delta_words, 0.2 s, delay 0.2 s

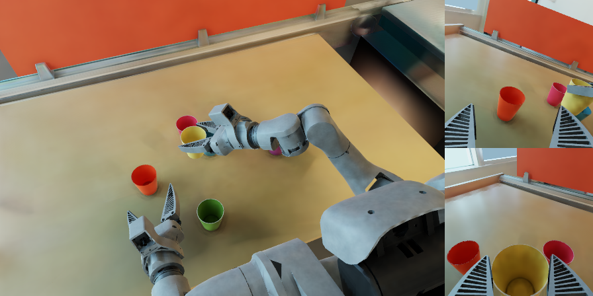R -96 728 585, -74 54 41, 48 0 88, 88. L -190 733 371, -32 37 87, 84 -31 44, 119. Camera 903, 0 80 60, 100 0 0

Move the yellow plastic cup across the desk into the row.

R left 45 down 72 near 35 ccw 2 tipleft 1 close 40 L close 1
